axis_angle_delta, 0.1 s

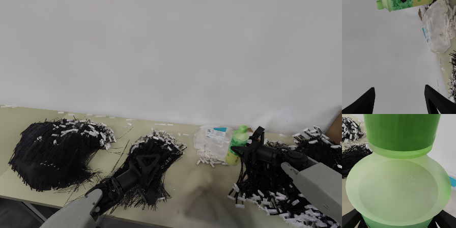R 656 -225 178, 66 69 -29, 72 -70 -1, 63. L 528 113 223, 66 -76 -3, 11 13 -98, 59. Base. Camera 153 59 729, 79 0 -61, 1 -100 0

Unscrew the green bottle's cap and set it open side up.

right position: -1.2 1.4 -0.5; rotation: 0.02 0.03 1.00 6.2; gripper: 2.1
left position: 0.3 -1.1 0.2; rotation: 0.54 -0.69 -0.49 8.4; gripper: 6.0
base: 0.0 0.0 0.0
